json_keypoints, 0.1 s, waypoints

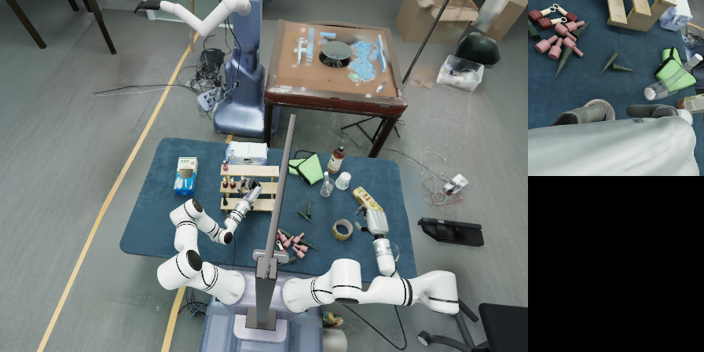R 341 -374 229, 37 55 -75, 91 -7 40, 26, tips -3 100 121, -12 126 142, -19 82 91, -37 86 78, -52 84 64. L 512 151 175, 79 61 -1, 61 -79 1, 10, tips -29 96 109, -24 109 150, -7 83 92, 3 93 75, 22 92 73. Camera -185 -1 1327, 54 4 -84, 10 -99 2
{"right": {"points": [296.3, -439.4, 319.2, 319.8, -372.0, 220.1, 361.6, -375.2, 238.4], "thumb": [-2.7, 100.1, 120.9], "index": [-11.9, 125.9, 141.9], "middle": [-18.7, 81.8, 90.6], "ring": [-37.4, 86.1, 78.0], "little": [-51.5, 83.7, 64.0]}, "left": {"points": [417.1, 77.8, 176.0, 521.6, 138.7, 174.7, 503.1, 162.9, 174.5], "thumb": [-29.2, 96.3, 109.3], "index": [-24.4, 108.6, 149.6], "middle": [-7.3, 82.5, 92.4], "ring": [2.7, 92.8, 75.0], "little": [21.6, 92.4, 72.7]}}

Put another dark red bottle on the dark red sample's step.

{"right": {"points": [296.5, -439.8, 319.6, 317.8, -372.1, 219.6, 364.2, -375.7, 239.9], "thumb": [-2.6, 100.6, 120.0], "index": [-12.0, 125.1, 141.6]}, "left": {"points": [418.5, 76.4, 166.9, 518.9, 142.9, 167.2, 506.6, 158.6, 167.2], "thumb": [-29.2, 96.2, 109.7]}}
